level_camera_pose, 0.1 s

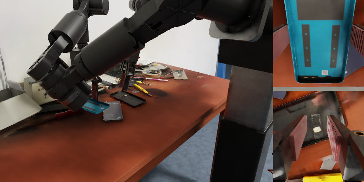R -59 424 1048, -23 97 -10, -41 0 91, 28. L -186 418 849, 0 100 0, 56 0 83, 77. Camera 478, 0 40 92, 100 0 0
R485606512477597490459500591028 L453604462500600500556500583077

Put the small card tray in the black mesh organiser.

R485606512477597489459500591029 L453605462500600500556500583075
